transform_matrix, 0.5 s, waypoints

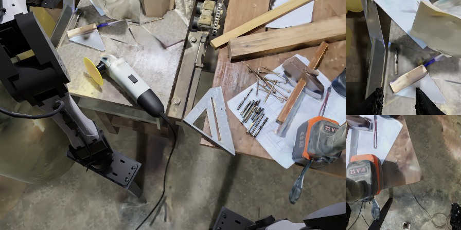R 273 -394 302, 44 2 -90, -1 -100 -2, 94. L 319 552 185, 61 18 -77, 29 -96 1, 33. Camera -70 -31 801, 33 17 -93, 46 -89 0
right matrix: 0.897 -0.009 0.443 0.273 -0.018 -1.000 0.015 -0.394 0.442 -0.022 -0.897 0.302; gripper: 0.094
left matrix: 0.738 0.293 0.607 0.319 0.230 -0.956 0.182 0.552 0.634 0.005 -0.773 0.185; gripper: 0.033

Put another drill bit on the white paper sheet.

right matrix: 0.897 -0.009 0.443 0.273 -0.018 -1.000 0.016 -0.394 0.443 -0.022 -0.896 0.302
left matrix: 0.876 0.332 0.349 0.372 0.341 -0.939 0.039 0.588 0.341 0.085 -0.936 0.051; gripper: 0.032
